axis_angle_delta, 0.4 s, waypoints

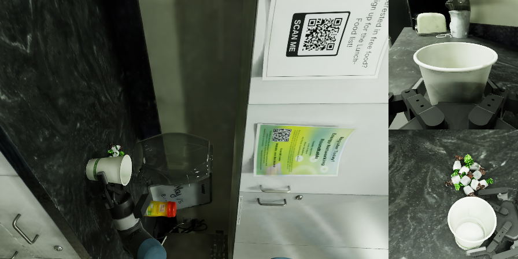R 557 -9 52, 51 84 -21, 85 -52 0, 85. Camera 185 573 369, 67 -74 -9, 6 -7 100

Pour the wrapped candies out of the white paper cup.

position: -3.9 -5.1 1.2; rotation: -0.80 0.60 0.00 0.6; gripper: 8.5
